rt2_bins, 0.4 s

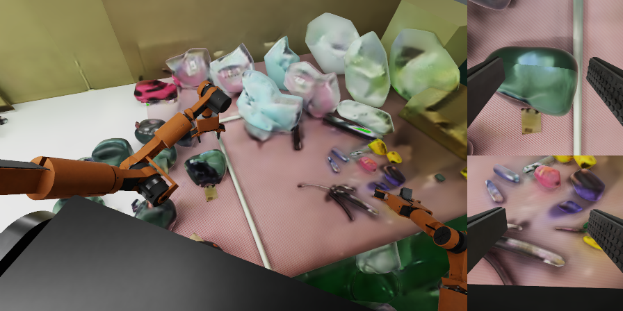R 625 -390 164, 75 1 -66, 1 -100 0, 73. L 627 341 179, 20 14 -97, 57 -82 0, 73. Base. Head 20 53. Camera 56 21 910, 57 20 -80, 34 -94 0

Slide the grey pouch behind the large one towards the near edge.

0 128 128 128 128 128 128 0 149 148 75 145 105 127 0 128 128 128 128 128
